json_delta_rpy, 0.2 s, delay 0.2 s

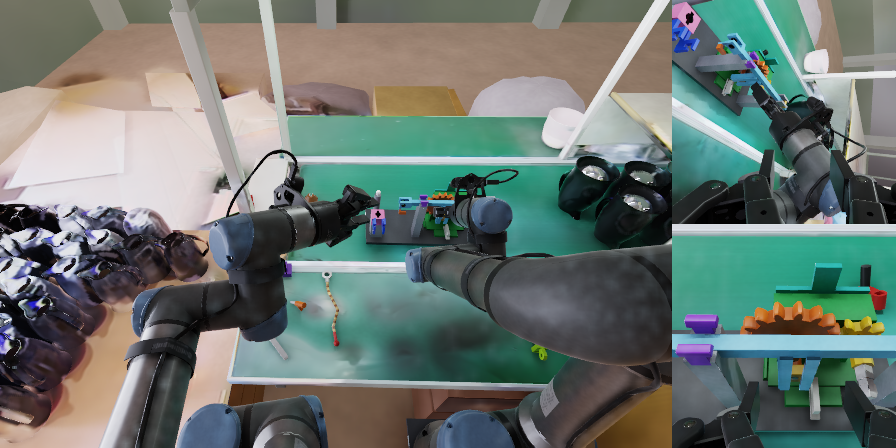R 603 -321 169, 70 -3 -72, -1 -100 3, 59. L 381 -49 409, 59 -70 -40, 20 -36 91, 40. Camera -85 -1 914, 65 2 -76, 3 -100 -1

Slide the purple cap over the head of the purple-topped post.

{}
